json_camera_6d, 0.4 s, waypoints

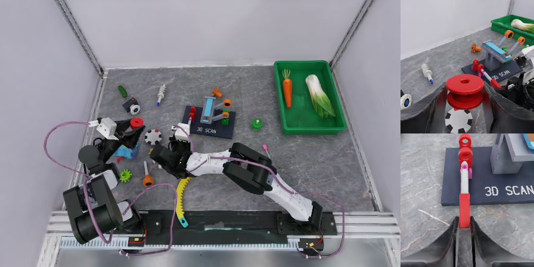R -58 14 1029, 20 -73 65, 98 16 -12, 12. L -219 -34 877, 62 -75 21, 77 55 -34, 43. Camera 948, -4 -48 -88
{"right": {"position": [-0.058, 0.014, 1.029], "rotation": [0.018, -0.659, -0.752, 0.980, 0.160, -0.117], "gripper": 0.012}, "left": {"position": [-0.219, -0.034, 0.877], "rotation": [-0.140, -0.368, -0.919, 0.768, 0.546, -0.335], "gripper": 0.043}}

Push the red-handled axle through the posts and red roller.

{"right": {"position": [-0.056, 0.013, 1.017], "rotation": [0.012, -0.671, -0.741, 0.981, 0.150, -0.120], "gripper": 0.006}, "left": {"position": [-0.219, -0.034, 0.878], "rotation": [-0.141, -0.369, -0.919, 0.768, 0.544, -0.336], "gripper": 0.029}}
